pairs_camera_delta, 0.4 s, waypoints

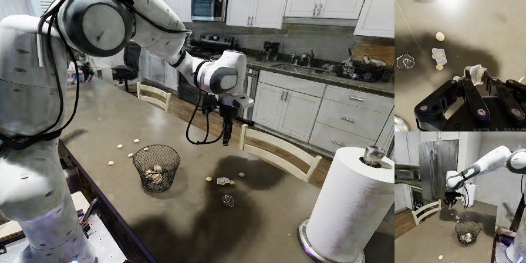R 116 38 886, -3 88 47, 9 -47 88, 25. Camera 590, 4 -88 -47

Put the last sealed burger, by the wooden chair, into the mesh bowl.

position x=-58 y=-45 z=-49 rotation rx=-0.2 ry=-2.7 rz=-2.9 grip=-13
